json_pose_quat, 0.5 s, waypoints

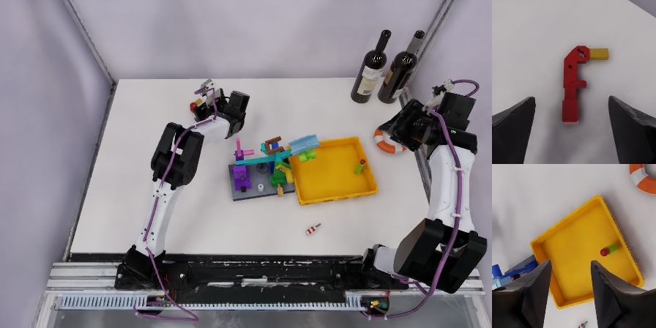R 342 -355 236, 75 13 -64, -30 -80 -52, 41. L 561 190 50, 66 70 -28, 72 -69 0, 70. Camera -170 12 970, 49 3 -87, 1 -100 -3
{"right": {"position": [0.342, -0.355, 0.236], "rotation": [0.187, -0.870, 0.254, -0.378], "gripper": 0.041}, "left": {"position": [0.561, 0.190, 0.050], "rotation": [0.238, -0.737, -0.314, -0.550], "gripper": 0.070}}

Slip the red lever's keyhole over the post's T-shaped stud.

{"right": {"gripper": 0.042}, "left": {"position": [0.561, 0.191, 0.051], "rotation": [0.237, -0.736, -0.317, -0.550], "gripper": 0.071}}
